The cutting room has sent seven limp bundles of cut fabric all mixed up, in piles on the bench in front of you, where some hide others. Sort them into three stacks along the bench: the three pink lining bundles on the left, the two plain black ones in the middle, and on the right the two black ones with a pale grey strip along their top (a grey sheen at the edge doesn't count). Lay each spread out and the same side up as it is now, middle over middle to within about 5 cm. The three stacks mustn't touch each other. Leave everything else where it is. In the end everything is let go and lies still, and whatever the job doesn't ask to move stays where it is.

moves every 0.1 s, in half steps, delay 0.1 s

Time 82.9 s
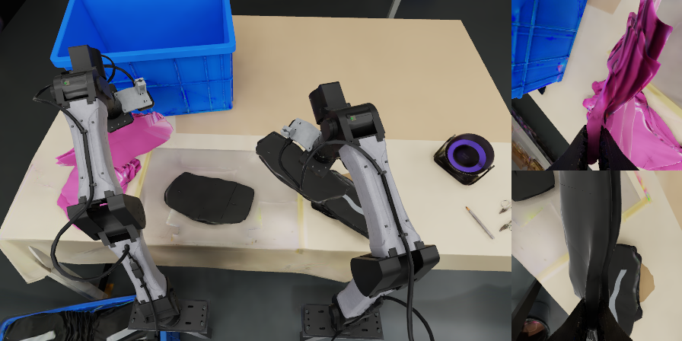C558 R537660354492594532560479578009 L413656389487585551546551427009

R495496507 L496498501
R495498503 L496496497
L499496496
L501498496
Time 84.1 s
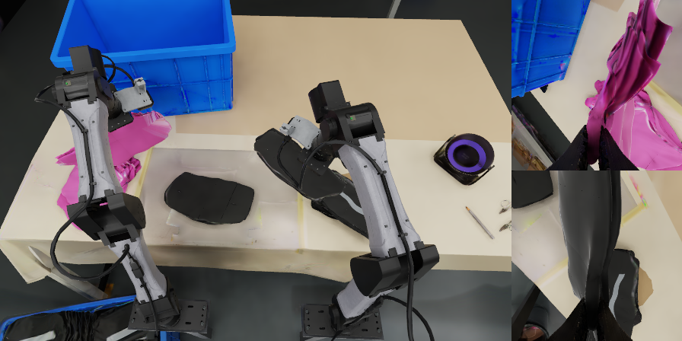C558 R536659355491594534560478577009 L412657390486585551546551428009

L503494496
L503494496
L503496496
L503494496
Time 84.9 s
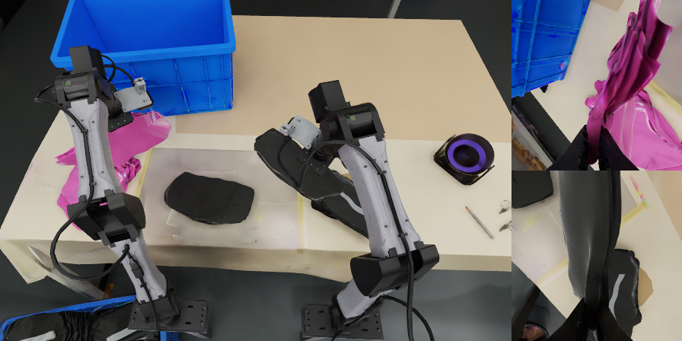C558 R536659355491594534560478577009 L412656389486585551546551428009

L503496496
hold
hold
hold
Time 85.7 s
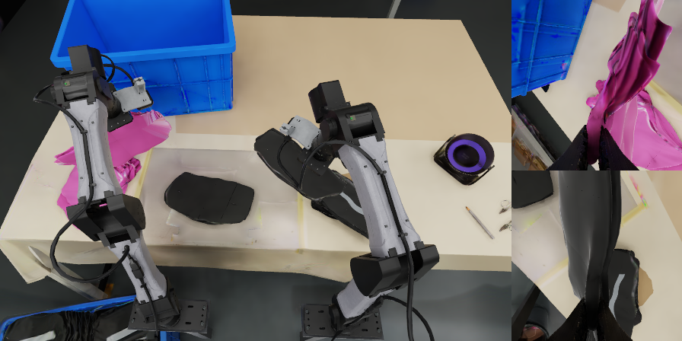C558 R536659355491594533560478577009 L412656389485584552546552428009

hold
hold
hold
hold
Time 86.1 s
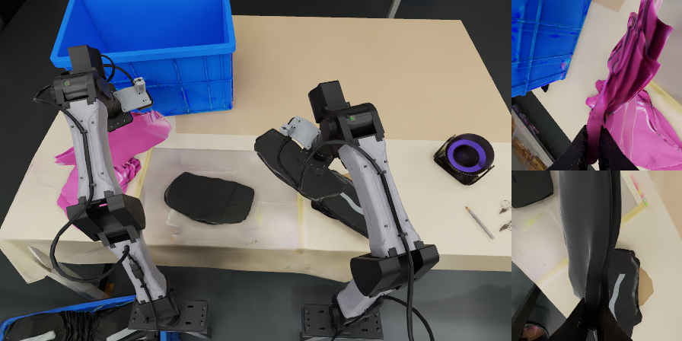C558 R536660355491594533560479577009 L412656389485584552546552428009

hold
hold
hold
hold
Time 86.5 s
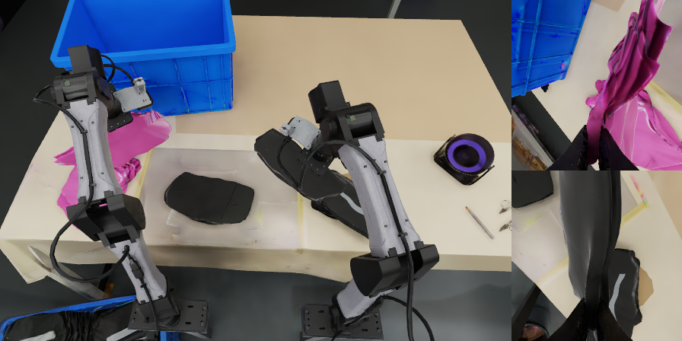C558 R536660355491594533560479577009 L412656389486585551546552428009

hold
hold
hold
hold
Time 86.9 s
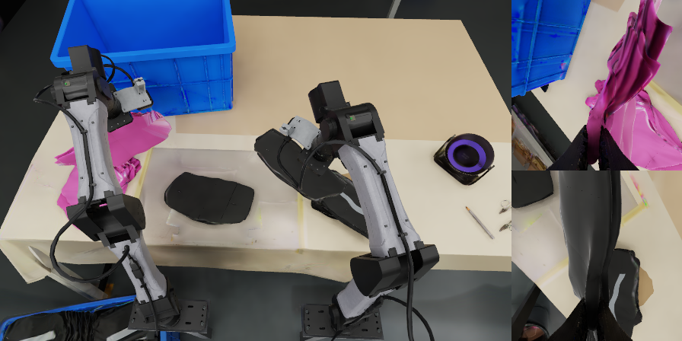C558 R536660355491594533560479577009 L412656389486585551546552428009

hold
hold
hold
hold
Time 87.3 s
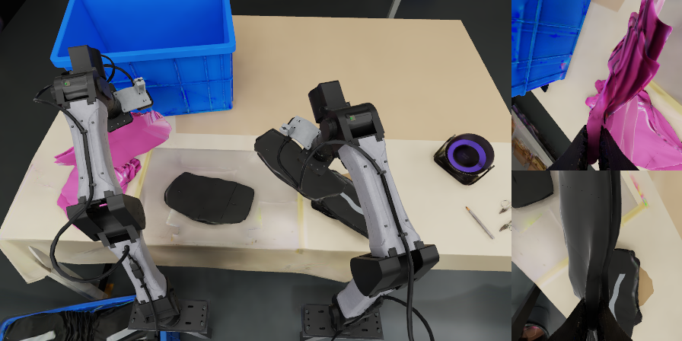C558 R536660355491594533560479577009 L412656389486585551546552428009

hold
hold
hold
hold
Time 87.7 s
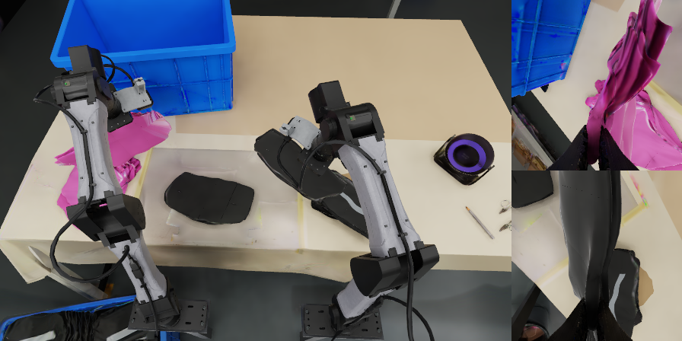C558 R536660355491594533560479577009 L412656389486585551546552428009

hold
hold
hold
hold
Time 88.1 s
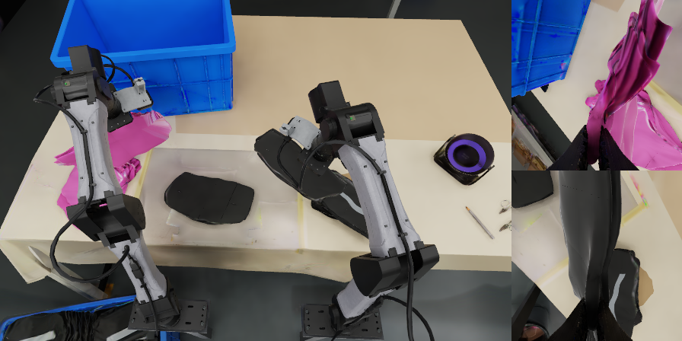C558 R536660355491594533560479577009 L412656389486585551546552428009

hold
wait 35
R482502499500496500492 L480502499502486500492
R464506501502492500492 L462504497504472503492
R435512501494484497492 L434504495507452505493
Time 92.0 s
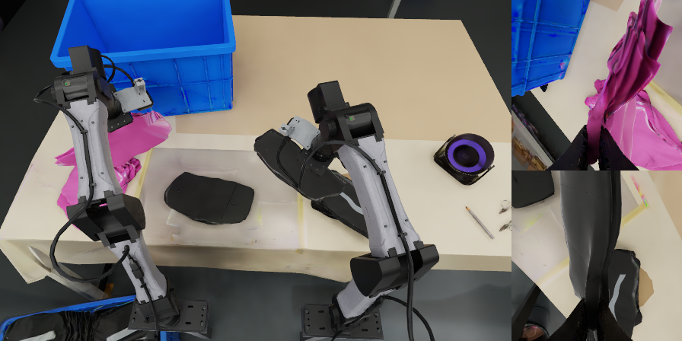C558 R535660354490594533559479578009 L412657389485585550547551428009

R419516503486482496492 L412494496515438508493
R396522509488478496492 L398480496521428511493
R382530508488478496492 L394474495524422514492
R367534497490474497492 L394472495526422516493
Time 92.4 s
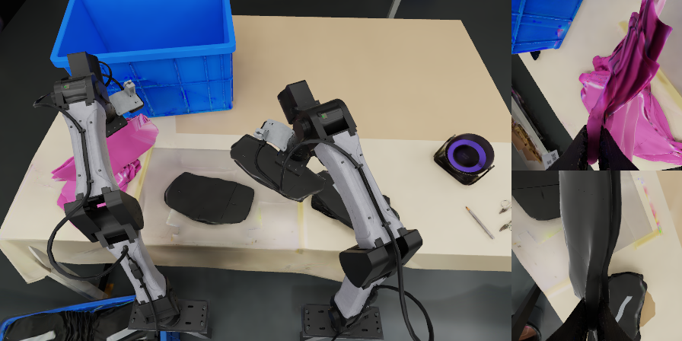C558 R517662354486595528544481588009 L400660386468585543565552445009

R357530500494472499492 L393480497524420518492
R352530503502470502492 L391488499525420520493
R354534504505470505492 L391496503527422522493
R368532508509482509492 L385500502525434522493
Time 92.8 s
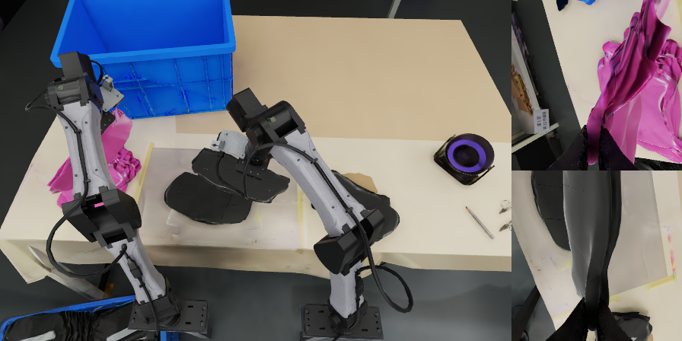C558 R493667351481595523525482595009 L387659384448578535575561474009

R374522519512490516492 L377502501521446523493
R382518524513500520492 L369510498511462520493
R381518526515504524492 L367518499503474519492
R397524512507506519492 L380518507502484516492
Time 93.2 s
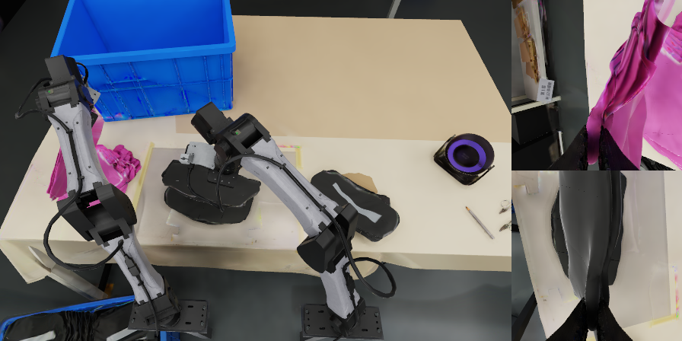C558 R475671350473593526518479596009 L370661382437573526574567492009

R415532498500508512492 L393508513505492519492
R442546482492508503492 L410504522507496519492
R461552472486508496492 L417508527507498519492
R474556470483508490492 L421526529506498517492
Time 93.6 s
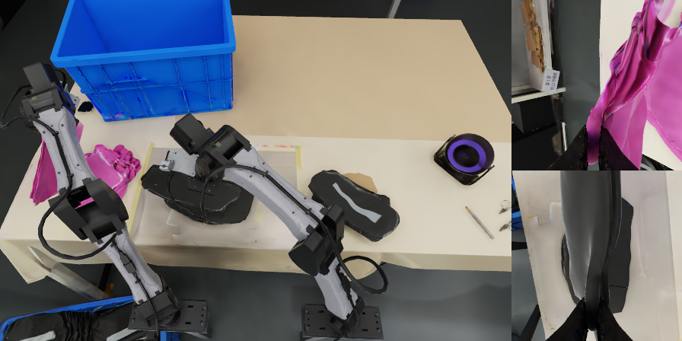C558 R465673346469592525518480596009 L358663381432569525571571496009

R482564471480508483492 L421540531504498515492
R495574518484508482492 L455548520500500500492
R511570562490508484492 L488548514498502486492
R524566604501508492492 L544550504495506467492
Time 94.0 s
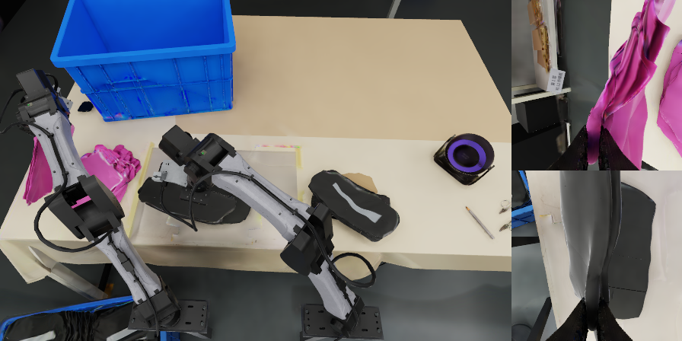C558 R462681343474595519518485597009 L351668383431569524570572496009

R534564632510508499492 L586550494493510451492
R531574638512504500492 L616558482491508438493
R517590634510500497492 L635568477487508432492
R506612614507498495492 L643578478488510428492
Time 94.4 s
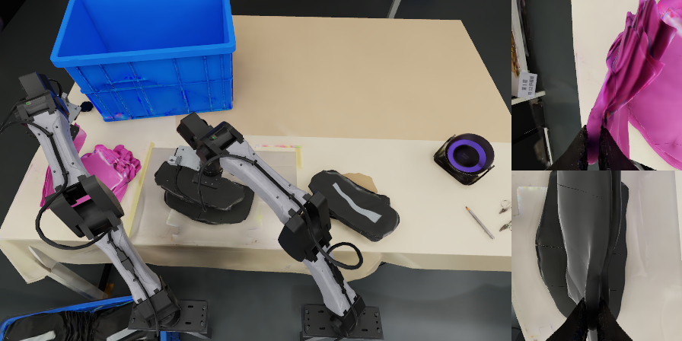C558 R468688361476594524523482596009 L360676380448582522583555489009

R504628598503496492492 L643584478488510428493
R506642559493496489492 L633596474486508427493
R508658531486496484492 L627588476490506430492
R507648511480496481492 L607584483496504443493
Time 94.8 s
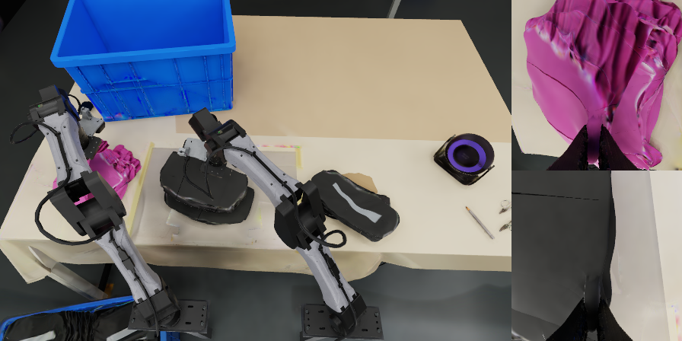C558 R469701375477593528523477595009 L378692377479597515595524481009

R505626507480498481492 L595588487499504453492
R503582507486500488492 L571584498504502470492
R503542507491500493492 L548580515512500484492
R510520501495500495492 L531560523515498492492
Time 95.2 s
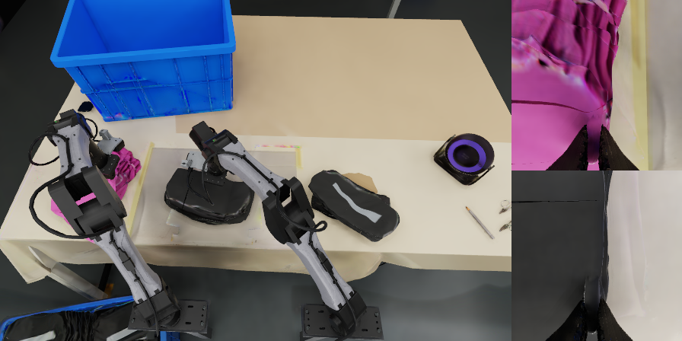C558 R469717376483596521521483596009 L390711371502600507598500478009

R510522501495500495492 L521544525517496496492
R510526499495500495492 L512514528516496498492
R510526499495500495492 L510496526514498500493
R508526497495500495540 L509494523510498497540
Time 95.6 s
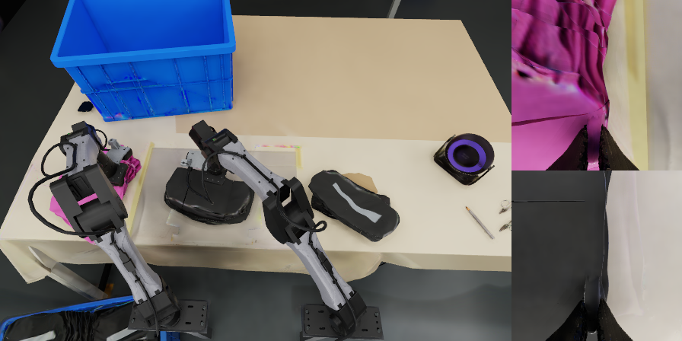C558 R468717376483596521521483596009 L392719371503600509598499479009

R507524497495500495540 L511494522510498497540
R507520497495500495530 L512494518508498497530
R504510499 L515496510505498495500
L513494506
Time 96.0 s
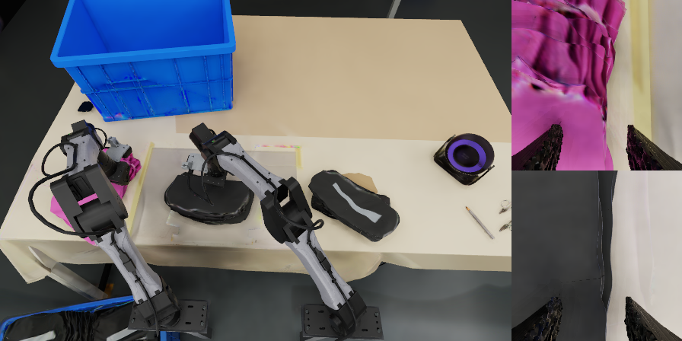C558 R469721375485597518520485597050 L392719374502599513598501479050

R500488502 L510494501
R500490502 L506494499
R502494502 L502494498
R502496502 L502496498
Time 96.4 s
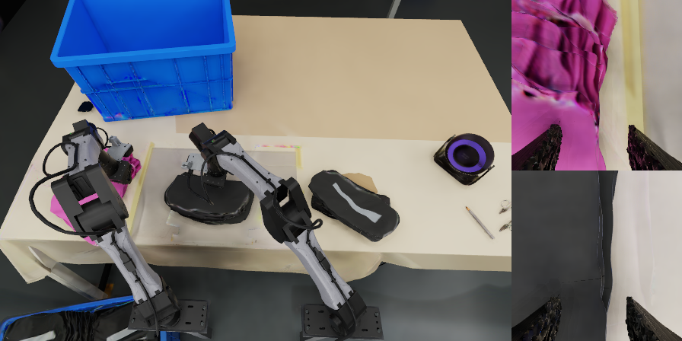C558 R469720376485597519520485597050 L393719375504599514598499480050

L500496498
hold
hold
hold
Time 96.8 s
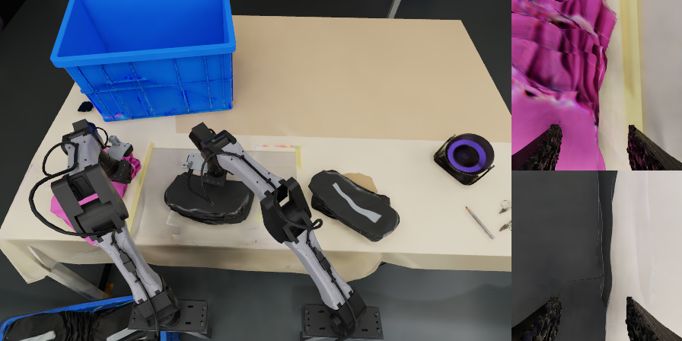C558 R469720376485597519520485597050 L393718375504599515598499480050

hold
hold
hold
hold
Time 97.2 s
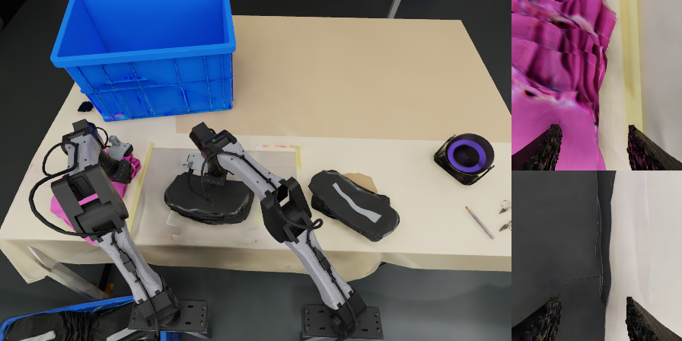C558 R469720376485597519520485597050 L393718375504599514598499480050

hold
hold
hold
hold
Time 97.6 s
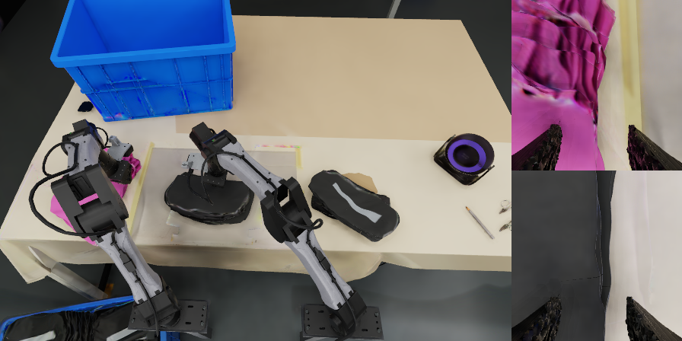C558 R469720376485597519520485597050 L394718374504599514598499480050

hold
R503472494501510506500 L496470497508496503500
R508442489503520510500 L497440493513490506500
R510404487506532517505 L495404491514484514505
R510364487509542525505 L495388489509478520505
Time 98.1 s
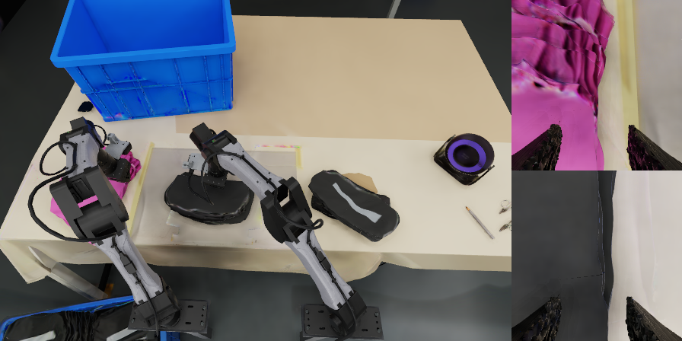C558 R470719375485597518525486596052 L393710374500598520598503482052

R532338486506554529507 L502378484501474510513
R562340478500562528505 L510368483494474501511
R606372466489566521508 L520362473497472490519
R633404456480568513506 L532366458501470482514
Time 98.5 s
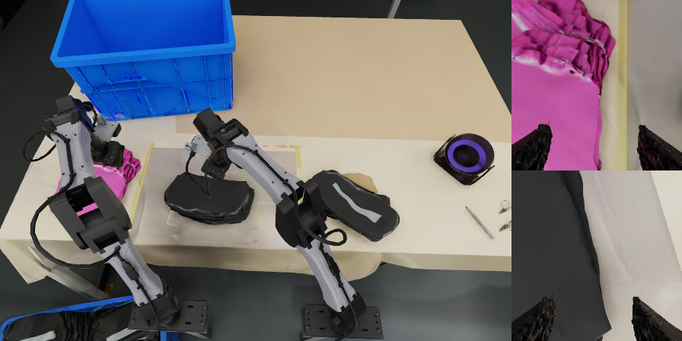C558 R474698375478594526546486588060 L394688375494596526599509491067

R646424450479566509509 L542394449505472480518
R645430444481566507506 L545398454515474482511
R642430441485564508509 L535414465520478489510
R640426441491564509506 L525426483521482493505
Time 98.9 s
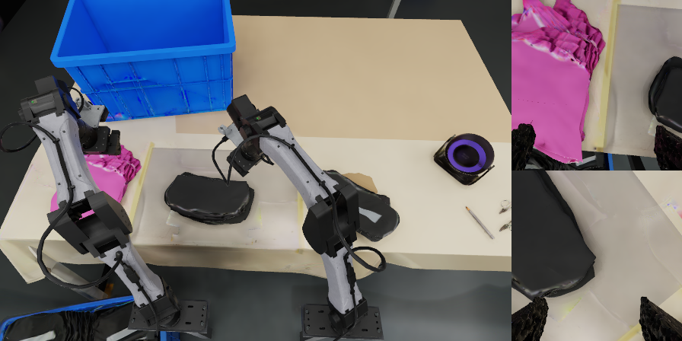C558 R498687370484596524573495569071 L400669369496595531600503504088

R641426443495564507509 L510460497515488494500
R641428443497566506506 L501490510507492495500
R641432443501566504509 L496506514503494494500
R644436442504566503506 L494508513
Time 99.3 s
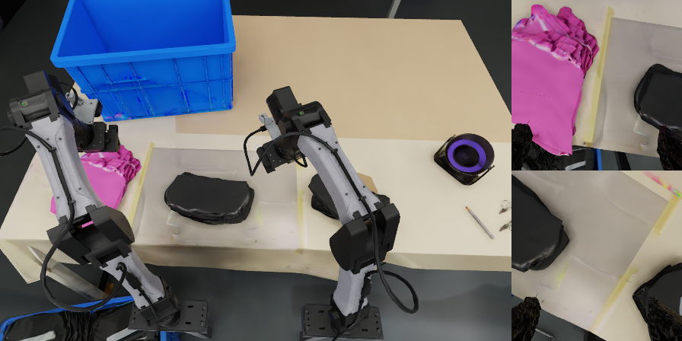C558 R520675364488596527590500543082 L403661366496593537600501509092

R637444445508560501507 L494508515
R628446451512556500500 L492508515
R599460459512544498505 L492508515
R575472466510536497500 L492508513
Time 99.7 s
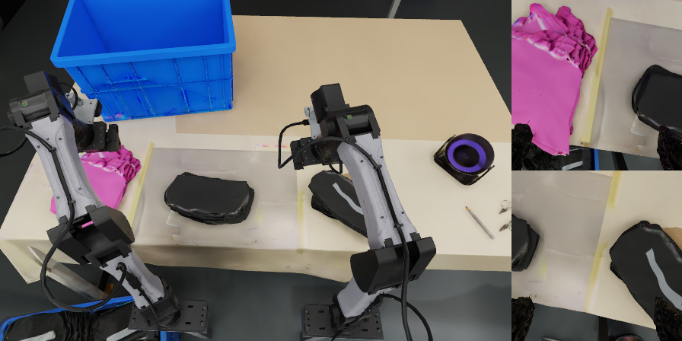C558 R543664358494594535599502512091 L403660366497593537599500510092

R544488476505524497500 L492508513
R527496484503516496500 L492508513
R514500486501510496500 L492508513
R512500488503508496500 L495506509
